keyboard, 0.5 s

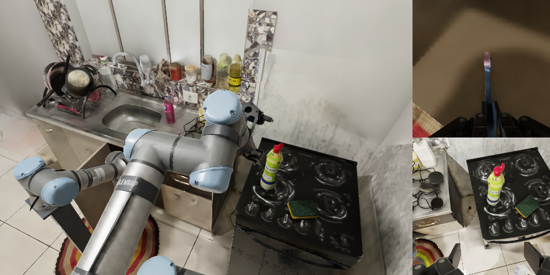R 113 531 512, 27 87 41, 82 1 -57, 87. L -437 1576 1117, -9 82 56, 99 1 15, 13. Camera 1628, 0 66 75, 100 0 0

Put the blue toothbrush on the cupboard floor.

L> a1 r1 w7 x13
